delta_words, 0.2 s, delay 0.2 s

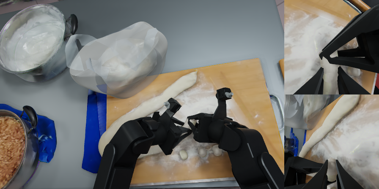R -44 677 199, -66 57 50, 69 72 9, 13. L -63 690 178, 68 70 24, 55 -26 -79, 21. Camera 747, -25 89 38, 96 27 0

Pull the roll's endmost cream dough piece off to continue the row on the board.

R right 1 up 4 tipaway 15 ccw 13 tipright 20 close 1 L right 2 up 1 near 1 tipaway 0 close 1
